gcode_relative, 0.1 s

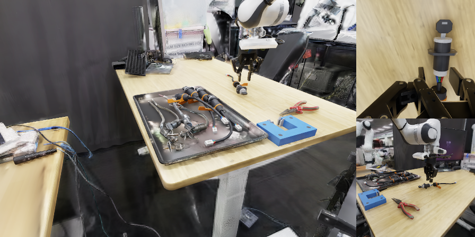R 663 -269 64, -1 -2 -100, 64 76 -2, 40. Camera 206 534 346, 66 -58 -48, -67 -74 -3

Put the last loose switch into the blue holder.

G4 P0
